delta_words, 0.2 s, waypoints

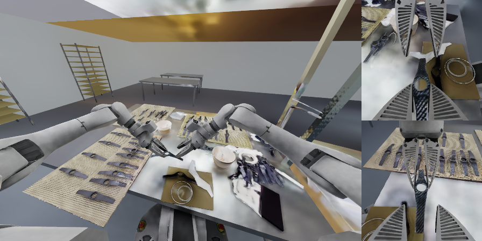R 1 457 458, -67 74 6, 8 0 100, 58. L -83 479 464, 66 75 -6, -9 0 -100, 31. Base. Camera 613, 1 49 87, 100 -3 0

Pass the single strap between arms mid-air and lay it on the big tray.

R right 0 close 1 L right 0 close 11 B500499511
